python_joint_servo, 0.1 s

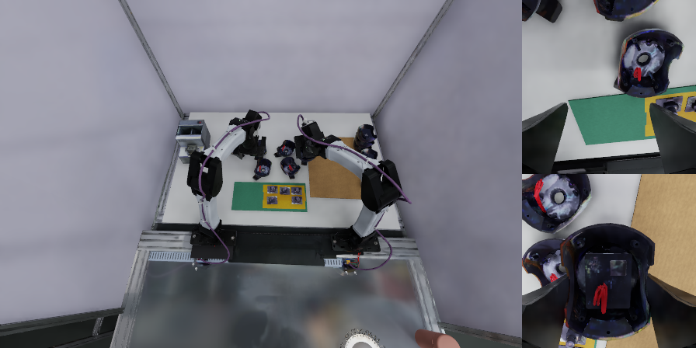R joints 30 103 78 -30 13 17, 392 -108 114, 60 9 -80, 16 -99 1, 76. L joints -22 109 92 -58 -2 -15, 359 157 120, 26 -6 -96, -13 -99 3, 86. Camera -182 57 966, 47 5 -88, 4 -100 -3
right.servo_j([0.530, 1.797, 1.353, -0.516, 0.225, 0.295])
right.gripper.move(0.076)
left.servo_j([-0.392, 1.899, 1.612, -1.006, -0.034, -0.264])
left.gripper.move(0.086)

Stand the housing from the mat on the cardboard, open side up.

right.servo_j([0.328, 1.847, 1.386, -0.458, 0.130, 0.157])
right.gripper.move(0.064)
left.servo_j([-0.488, 1.978, 1.602, -0.909, -0.036, -0.265])
left.gripper.move(0.087)
